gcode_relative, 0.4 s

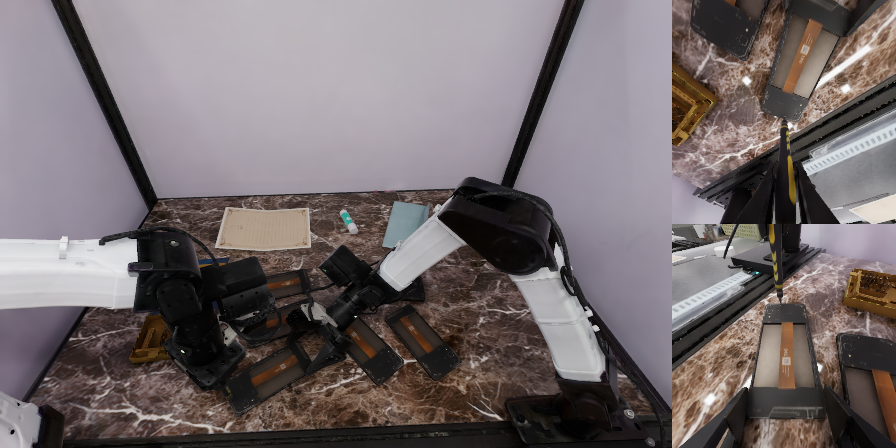R 171 41 13, -41 77 -50, 88 47 0, 73. L 90 169 106, -1 4 -100, -66 -75 -2, 15. Camera -183 1 622, 77 -7 -63, -10 -99 -1

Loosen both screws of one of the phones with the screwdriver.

T1 G91 G1 X-0.7 Y0.3 Z0.0 A0.0 B0.0 C0.0 S62.1
T2 G91 G1 X0.5 Y-4.4 Z0.1 A-0.1 B-0.7 C39.3 S0.0
